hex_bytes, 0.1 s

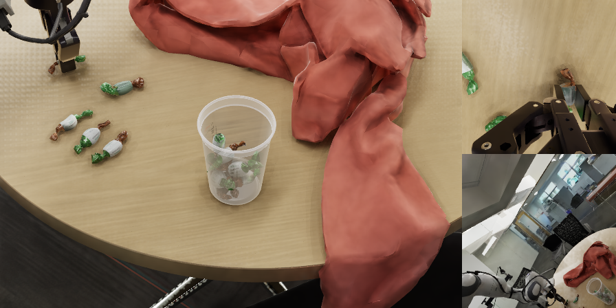R -234 749 840, 1 100 0, -43 0 90, 18. Camera 768, 1 75 66, 100 -1 0

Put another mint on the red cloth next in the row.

87377C7BE80380D71DFF3
